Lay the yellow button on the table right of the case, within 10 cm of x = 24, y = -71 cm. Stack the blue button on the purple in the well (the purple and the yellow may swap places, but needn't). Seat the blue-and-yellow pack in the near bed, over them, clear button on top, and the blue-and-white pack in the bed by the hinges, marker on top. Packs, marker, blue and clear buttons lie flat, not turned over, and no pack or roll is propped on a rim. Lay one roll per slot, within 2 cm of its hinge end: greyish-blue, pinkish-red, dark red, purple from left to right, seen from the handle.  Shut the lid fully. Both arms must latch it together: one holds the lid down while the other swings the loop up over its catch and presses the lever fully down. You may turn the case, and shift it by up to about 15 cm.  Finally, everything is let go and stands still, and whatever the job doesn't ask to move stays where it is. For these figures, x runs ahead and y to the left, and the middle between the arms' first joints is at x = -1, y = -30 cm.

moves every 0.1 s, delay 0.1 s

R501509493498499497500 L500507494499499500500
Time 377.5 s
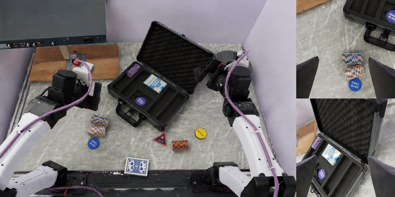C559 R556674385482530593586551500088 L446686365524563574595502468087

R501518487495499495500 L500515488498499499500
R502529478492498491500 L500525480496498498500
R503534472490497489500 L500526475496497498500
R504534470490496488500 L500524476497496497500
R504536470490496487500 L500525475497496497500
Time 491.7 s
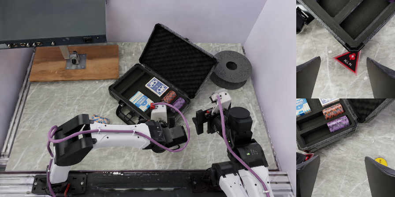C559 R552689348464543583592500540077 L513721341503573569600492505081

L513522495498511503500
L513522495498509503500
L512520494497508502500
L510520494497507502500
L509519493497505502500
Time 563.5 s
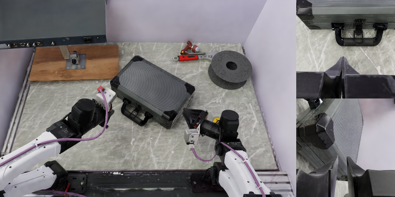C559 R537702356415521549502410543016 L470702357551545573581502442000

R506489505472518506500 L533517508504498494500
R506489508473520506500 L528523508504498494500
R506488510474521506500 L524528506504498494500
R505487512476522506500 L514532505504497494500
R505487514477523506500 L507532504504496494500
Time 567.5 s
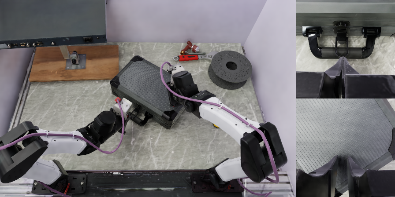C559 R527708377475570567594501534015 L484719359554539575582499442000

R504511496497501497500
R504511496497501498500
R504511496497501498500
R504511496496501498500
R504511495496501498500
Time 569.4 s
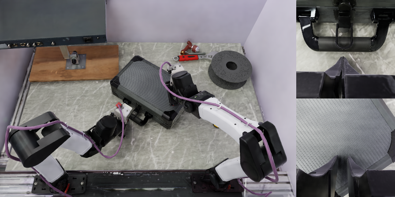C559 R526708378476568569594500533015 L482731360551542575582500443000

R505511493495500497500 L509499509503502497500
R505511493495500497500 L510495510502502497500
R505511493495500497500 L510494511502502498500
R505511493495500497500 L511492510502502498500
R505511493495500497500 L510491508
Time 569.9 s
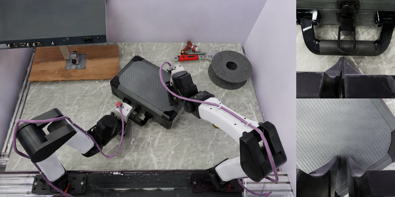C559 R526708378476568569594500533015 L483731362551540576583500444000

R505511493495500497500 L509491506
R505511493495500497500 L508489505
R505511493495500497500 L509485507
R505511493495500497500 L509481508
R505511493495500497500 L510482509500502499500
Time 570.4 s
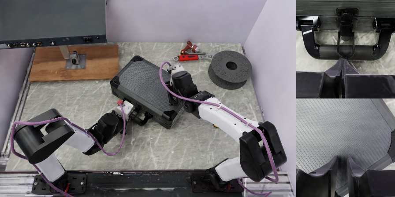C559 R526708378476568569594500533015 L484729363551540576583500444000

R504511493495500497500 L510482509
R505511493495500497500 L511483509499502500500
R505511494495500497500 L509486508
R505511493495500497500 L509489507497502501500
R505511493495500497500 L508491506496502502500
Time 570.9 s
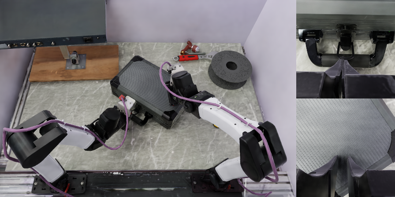C559 R526708378476568569594500533015 L485725365551541576583500444000

R505511493495500497500 L508491506496502502500
R505511493495500497500 L508491506496502502500
R505511493495500497500 L507492506496502501500
R505511493495500497500 L507492506496502501500
R505511493495500497500 L507492504497502500500
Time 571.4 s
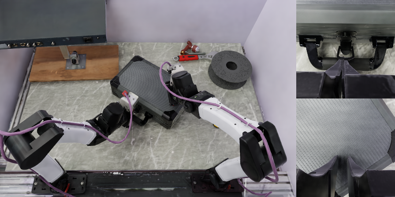C559 R526708378476568569594500533015 L487724367549547573583501444000

R505511493495500497500 L507492503
R505511493495500497500 L507492502
R505511493495500497500 L507492503
R505511493495500497500 L507490504
R505511493495500497500 L508489504501501497500
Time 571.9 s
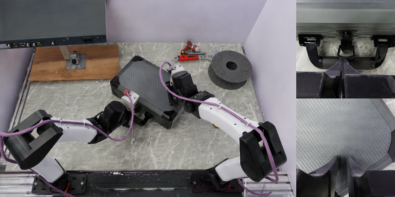C559 R526708378476568569594500533015 L486724367549550572582501443000

R505511493495500497500 L507490504501501497500
R505511493495500497500 L504493503
R505511493495500497500 L502497501
R505511493495500497500
R505511493495500497500
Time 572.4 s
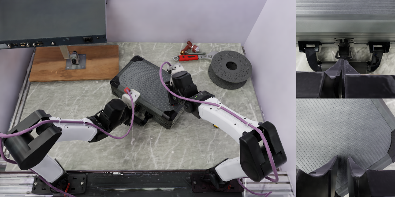C559 R526708378476568569594500533015 L488722368551548572582500442000

R505511493495500497500
R505511494495500497500
R505511493495500497500 L500500500500500500522
R505511494495500497500 L500500500500500500522
R505511493495500497500 L500500500500500500519
R505511493495500497500
R505511493495500497500
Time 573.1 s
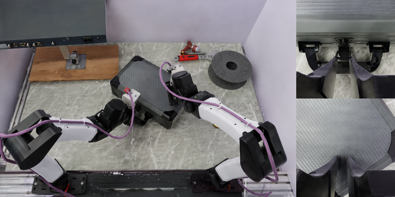C559 R526708378476568569594500533015 L488722368551548572582500442022

R505511493495500497500
R505511493495500497500
R505511494495500497500 L500500501499500501500
R505511493495500497500 L501500501497500502500
R505511493495500497500 L502501502496500502500
R505511493495500497500 L502502502495500503500
R505511493495500497500 L501504501495500504500
R505511493495500497500 L501507501494500504500
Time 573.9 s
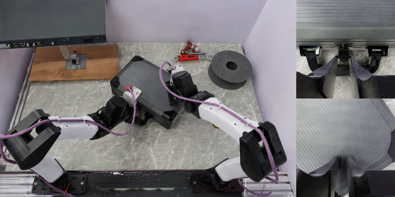C559 R526708378476568569594500533015 L489720369550550571582500442022

R505511493495500497500 L502509502494500504500
R505511493495500497500 L502510503494500505500
R505511493495500497500 L502513504494500505500
R505511493495500497500 L502515504494500505500
R505511493495500497500 L502516503495500505500
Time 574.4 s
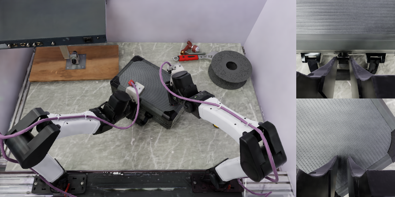C559 R526708378476568569594500533015 L491717372549552569582499442022

R505511493495500497500 L502516503495500504500
R505511493495500497500 L502516504496500504500
R505511493495500497500 L503515504497500503500
R505511493495500497500 L502517504497500503500
R505511493495500497500 L503519504498500502500
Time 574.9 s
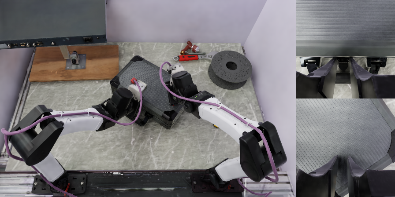C559 R526708378476568569594500533015 L492718373548555568582500442022

R504511493495500497500 L503521505
R504511493495500497500 L503522505
R504511493495500498500 L503522504
R504511493495500498500 L502521504
R503511492495499498500 L502521502498500502500
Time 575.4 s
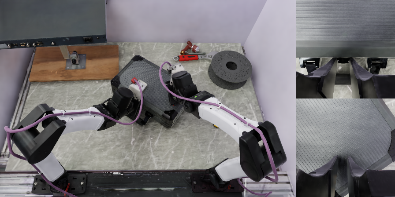C559 R527708379477568570595499532015 L493719374548555568582499443023

R503511491494499498500 L501521502497500503500
R503511491494499498500 L499521498497500503500
R503511491494499498500 L497520495496500504500
R503510491494499498500 L495519492495500504500
R503510492495499498500 L492518489494500505500
R502509493495499499500 L492517489493500506500
R502509493495499499500 L492515489492500506500
R502509492495499499500 L493511490492500506500
R502509493495499498500 L497503494493500505500
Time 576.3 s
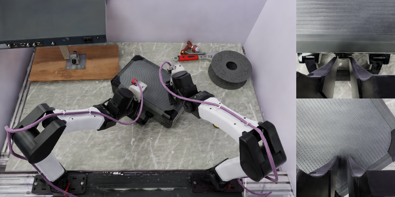C559 R527708379477568570595499532015 L492721373546559566582500443022

R502509492495499498500 L499498496495501504500
R503509493495499498500 L499498497495501504500
R503509493495499498500 L498501497495500504500
R502509493495499499500 L499502499495500504500
R502509493495499498500 L500503501496500503500
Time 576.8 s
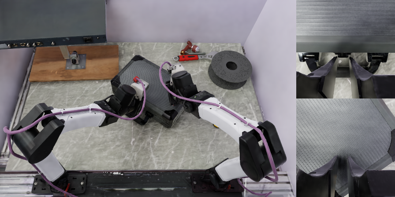C559 R527708379477568570595499532015 L492720373544563563582500442022

R502509493495499498500 L501505502496500503500
R502509493495499498500 L501509502495500503500
R503509493495499498500 L501512502495500504500
R502509493495499499500 L500515500495500504500
R502509493495499499500 L499516499496500504500
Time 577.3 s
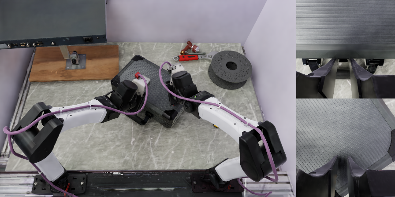C559 R527708379477568570595499532015 L493717374544565562582499443022

R502509493495499498500 L497514496497500503500
R502509492495499498500 L495513493497500503500
R502509493495499498500 L493513490497500503500
R503509493495499498500 L491513488497500503500
R502509493495499499500 L490513487497500503500
R502509493495499499500 L489512485497500503500
R502509492495499498500 L489510484497500502500
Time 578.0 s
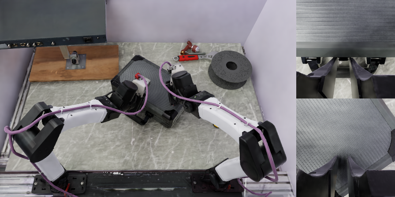C559 R527708379477568570595499532015 L492718374544566562582500443022

R502509493495499498500 L489510483497500502500
R502509493495499498500 L488511483497500503500
R502509493495499499500 L490512486497500503500
R503509493495499499500 L491513488497500503500
R503509493495499498500 L492514490497500503500
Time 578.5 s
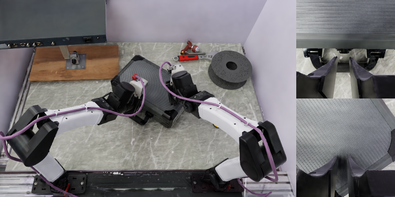C559 R527708379477568570595499532015 L491716372544565562582499443022

R502509492495499498500 L493515490497500503500
R502509492495499498500 L493514490497500503500
R502509492495499498500 L494513491497500503500
R502509493495499499500 L495511492498500503500
R502509493495499499500 L498506495
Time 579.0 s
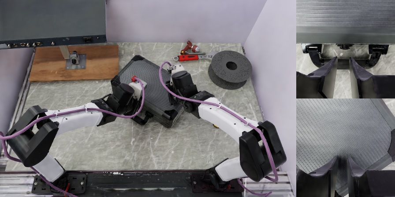C559 R527708379477568570595499532015 L489719370543567561582499443022

R502509493495499499500 L499503497
R502509492495499498500
R502509492495499498500
R502509493495499498500
R503509493495499498500
R502509493495499499500 L500507501499500501488
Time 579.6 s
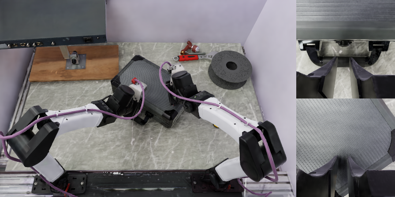C559 R527708379477568570595499532015 L489720369542568560582499442022

R502509493495499499500 L500515501498500501488
R502509492495499499500 L500523502497500502491
R502509492495499498500 L500530502496500503500
R502509492495499498500 L502527503497500502500
R503509493495499498500 L503524505
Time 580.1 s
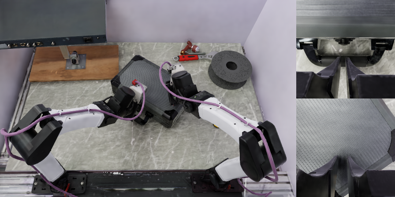C559 R527708379477568570595499532015 L488724368541571558582500443010

R503509493495499498500 L505519508499500500500
R502509493495499499500 L506515509
R502509492495499499500 L506517509
R502509492495499498500 L505518509
R502509493495499498500 L503517507
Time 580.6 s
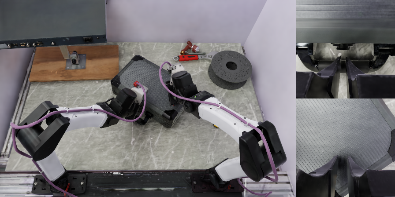C559 R527708379477568570595499532015 L490728370541570559582500443010

R503509493495499498500 L503515507497500502500
R502509493495499499500 L504514508497500502500
R502509493495499499500 L505513509497500502500
R502509492495499498500 L505511510497500502500
R502509492495499498500 L503509508497500501500
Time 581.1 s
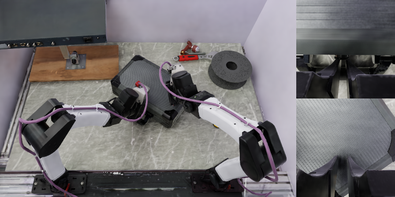C559 R527708379477568570595499532015 L491730372541570559582500443010

R502509493495499498500 L502507506
R502509493495499499500 L502506505
R502509493495499499500 L502506505
R502509493495499499500 L502506505
R502509492495499498500 L502506505
R502509492495499498500 L502505504
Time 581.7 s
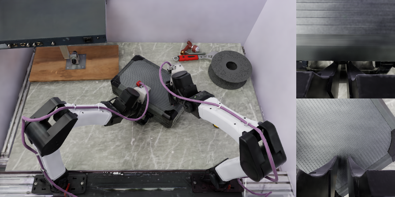C559 R527708379477568570595499532015 L492731372540571558582500443010

R502509493495499498500 L501504504
R503509493495499498500 L501504504
R502509493495499499500 L501504503
R502509493495499499500 L502504503
R502509492495499498500 L501503503
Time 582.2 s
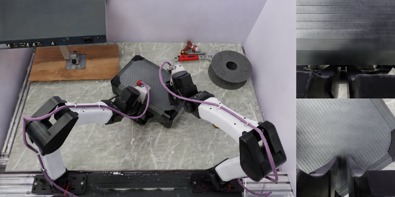C559 R527708379477568570595499532015 L492731372540572556582499442010

R502509492495499498500 L501503503
R502509493495499498500 L501503503
R502509493495499499500 L501503504
R502509492495499499500 L501503503
R502509493495499499500 L501503504
R502498494496499499520 L498502500501500500540
R502488496497500499520 L496501496501500500540
R503482495498500499515 L491496494502499501535
R505475496500502499500 L488492491502499501507
R508469488 L487484489
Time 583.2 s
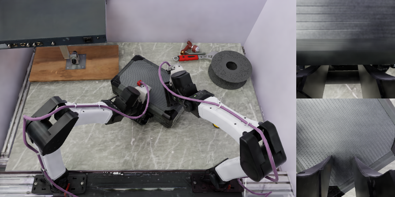C559 R526708377477571567594500534035 L493731372542572555581498441052

R510463480504502500500 L485478487
R513458476505502501500 L485475485504499500500
R510453478508501503500 L485476484506499499500
R505458490510501504500 L483478481509499497500
R501466500510502505500 L482480481511498495500
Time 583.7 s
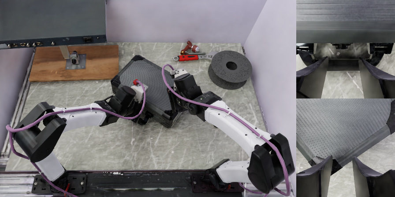C559 R531704366480576562594498533035 L489724369543570557581498442054

R497472508510502504500 L488483486510499495500
R496473511511502505500 L494480490512499493500
R494471513512501505500 L498479495512499493500
R494471514512501506500 L496481493512499493500
R494471514512501506500 L497480493511499493500
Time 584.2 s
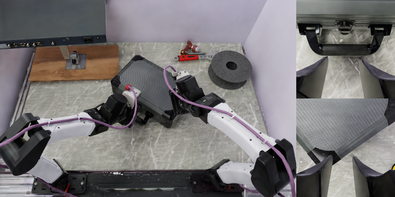C559 R533703364481577561595497532035 L484721363545564562582499442054

R493473513511501506500 L499482497510499494500
R494479512508500504500 L499484497509499495500
R495486509505500503500 L498486496509499495500
R496491506503500502500 L496486494509499495500
R497495504 L496485494509499495500
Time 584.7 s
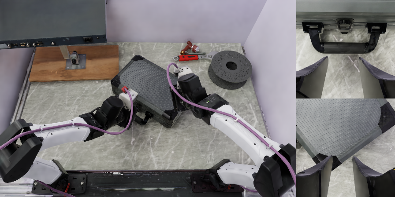C559 R531697367478570568595499531035 L483718361547559566582499442054

L498485497508499495500
L500488498507499496500
L500491499506500497500
R500502499 L500493498505500498500
R501502499 L499493498505500498500
